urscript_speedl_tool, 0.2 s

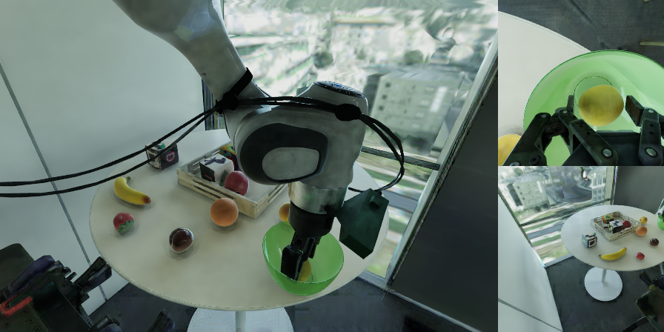R 112 409 322, 0 100 0, -59 0 -81, 71. Camera 449, 1 50 87, 100 -2 0

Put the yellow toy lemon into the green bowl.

speedl(in_tool([0.000, 0.000, -0.008, 0.00, 0.00, 0.00]), a=5)
rq_move(52)
